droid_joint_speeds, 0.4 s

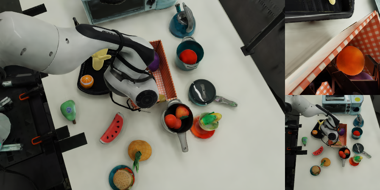R joints -3 37 -8 -105 66 123 -18, 646 35 50, 17 69 -71, 56 52 64, 61. Camera 499 -375 963, 12 27 -95, 92 -39 0

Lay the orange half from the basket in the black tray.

[0.01, 0.00, 0.00, 0.00, 0.00, 0.00, 0.00, 0.31]
